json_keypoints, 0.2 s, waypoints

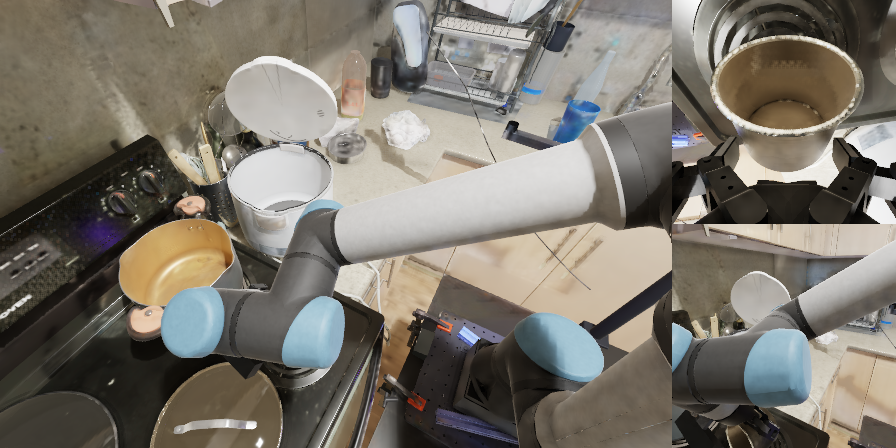R 426 132 307, -3 -54 -84, 98 -18 7, 81. Camera 222 343 885, 32 -58 -75, -88 -48 0
{"arm": {"points": [429.9, 196.2, 408.0, 376.2, 140.8, 303.1, 475.7, 122.7, 310.7]}}

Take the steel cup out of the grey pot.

{"arm": {"points": [430.1, 198.7, 403.2, 394.7, 137.5, 301.3, 456.3, 128.1, 304.7]}}
